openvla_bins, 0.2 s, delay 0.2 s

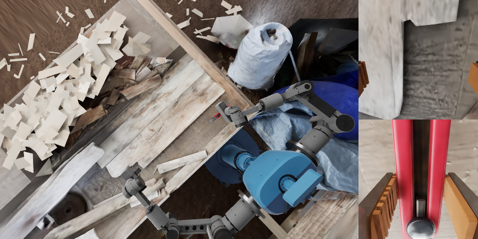R 288 -43 1249, -1 3 100, 60 80 -2, 28. L -289 338 1189, -11 -8 99, 68 72 14, 67. Camera 1306, 0 -4 -100

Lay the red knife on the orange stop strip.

131 121 128 128 128 144 55 128 128 128 128 128 128 255
